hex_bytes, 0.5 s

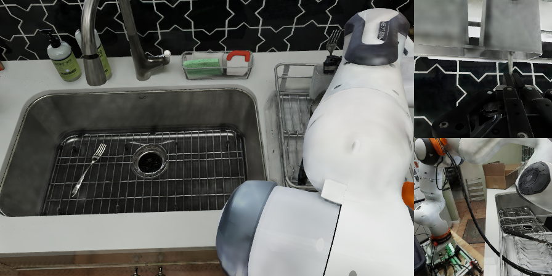R 320 612 624, -19 57 80, -98 -4 -21, 6. Camera 778, -1 85 53, 100 2 0

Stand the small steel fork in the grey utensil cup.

7FF7FD8038067FF7F88FF
